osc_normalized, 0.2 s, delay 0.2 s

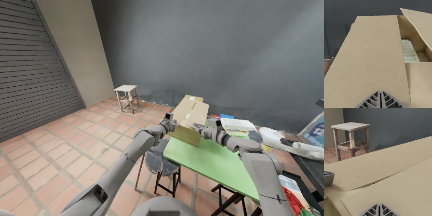R 579 -223 205, 87 36 -34, 38 -93 0, 0. L 647 -88 186, 81 -45 -37, -48 -88 0, 0. Base. Camera 43 23 665, 86 0 -50, 0 -100 0

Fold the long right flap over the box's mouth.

[-0.001, 0.006, -0.046, 0.000, 0.000, 0.000, 1.00, 0.000, 0.000, 0.000, 0.000, 0.000, 0.000, 1.00, 0.000, 0.000, 0.000]
